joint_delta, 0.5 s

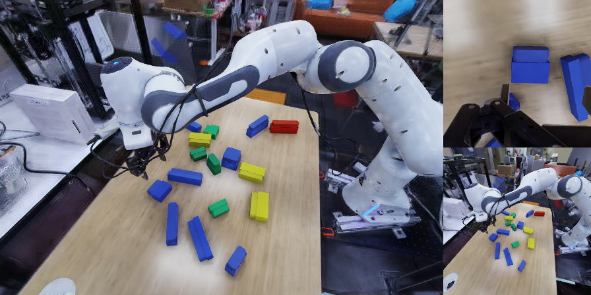R joints -16 55 42 -63 -32 104 -140, 738 108 127, -6 0 -100, -33 -94 2, 80. Camera 478 506 686, 8 -69 -72, -99 -16 5

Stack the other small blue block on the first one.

R515538494526503503489501
